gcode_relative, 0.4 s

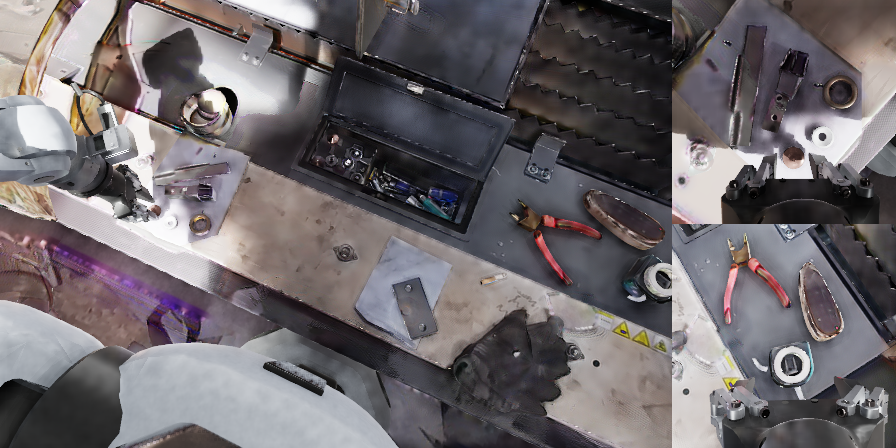R 478 -512 126, 13 21 -97, 85 -52 0, 89. L 244 388 17, 7 -7 -99, -72 -70 0, 37. Camera 144 -30 773, 27 12 -96, 40 -91 0

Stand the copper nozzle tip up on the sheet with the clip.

T1 G91 G1 X-0.2 Y0.1 Z0.0 A0.0 B0.0 C0.0 S89.8
T2 G91 G1 X-0.2 Y-0.3 Z8.7 A0.0 B-0.1 C0.0 S37.4
